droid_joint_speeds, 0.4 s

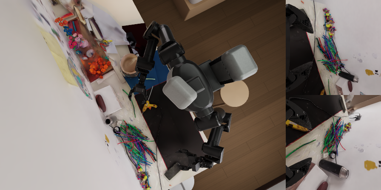R joints 20 -50 16 -144 -31 37 2, 343 -69 160, 59 62 -52, 74 -67 4, 92. L joints 32 8 60 -140 0 45 -76, 272 448 218, 76 -30 -58, -37 -93 -1, 92. Camera 296 -43 1484, -2 -5 -100, -89 47 0

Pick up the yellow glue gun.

[-0.10, -0.39, 0.66, -0.04, -0.25, -0.05, -0.66, 0.00, 0.00, 0.00, 0.00, 0.00, 0.00, 0.00, 0.00, 0.00]
